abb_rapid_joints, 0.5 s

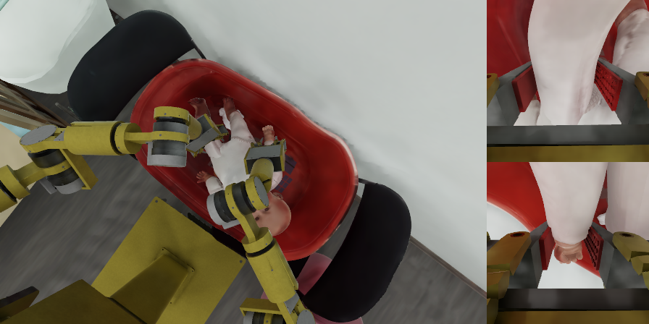R joints -29 110 -150 54 24 -83 19, 658 -40 298, 44 12 -89, -62 75 -20, 30. L joints -155 -105 148 -56 -46 98 -127, 557 100 281, 7 -8 -99, 93 -36 10, 53. Camera 495 -58 1142, 8 6 -100, 57 -82 0
T_ROB_R: MoveAbsJ [-28.9,110.0,-150.1,54.1,24.3,-82.6,18.6], vmax, fine, tool0;
T_ROB_R: g_MoveTo 30.0;
T_ROB_L: MoveAbsJ [-155.1,-104.6,148.1,-56.1,-46.5,97.8,-126.7], vmax, fine, tool0;
T_ROB_L: g_MoveTo 53.2;

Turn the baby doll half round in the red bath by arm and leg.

T_ROB_R: MoveAbsJ [-25.4,111.2,-147.8,62.7,22.9,-102.5,40.8], vmax, fine, tool0;
T_ROB_R: g_MoveTo 0.0;
T_ROB_L: MoveAbsJ [-155.5,-106.9,151.7,-69.4,-36.5,104.8,-121.6], vmax, fine, tool0;
T_ROB_L: g_MoveTo 12.5;
